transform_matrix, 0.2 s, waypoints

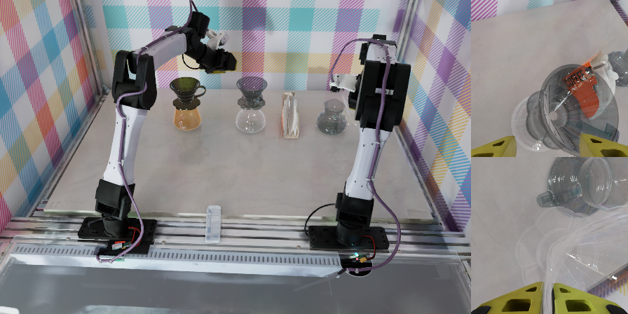R 380 -363 183, 41 6 -91, 88 -30 37, 4. L 517 38 227, 46 -61 -64, -48 -78 40, 41. Camera -695 -44 843, 77 4 -63, 5 -100 0
right matrix: 0.254 0.877 0.408 0.380 0.951 -0.304 0.061 -0.363 0.178 0.373 -0.911 0.183; gripper: 0.004
left matrix: 0.744 -0.485 0.460 0.517 -0.129 -0.779 -0.613 0.038 0.656 0.397 -0.642 0.227; gripper: 0.041

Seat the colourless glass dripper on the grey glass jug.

right matrix: 0.190 0.885 0.425 0.396 0.961 -0.256 0.103 -0.370 0.200 0.389 -0.899 0.201; gripper: 0.000
left matrix: 0.744 -0.486 0.458 0.517 -0.130 -0.779 -0.614 0.037 0.655 0.397 -0.643 0.227; gripper: 0.042
